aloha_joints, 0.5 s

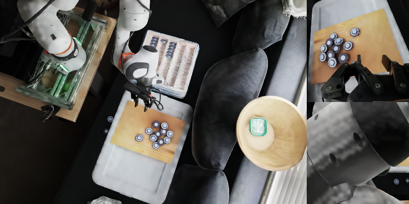R joints 56 54 -47 -144 -31 177 -25, 404 -101 -80, 6 -62 -78, -96 17 -21, 53. Camera 553 -318 1200, -7 20 -98, 94 34 0
[0.983, 0.946, -0.814, -2.522, -0.533, 3.083, -0.435, 0.61]

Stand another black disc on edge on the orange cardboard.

[0.893, 1.342, -0.885, -2.295, -0.694, 3.173, -0.637, 0.60]
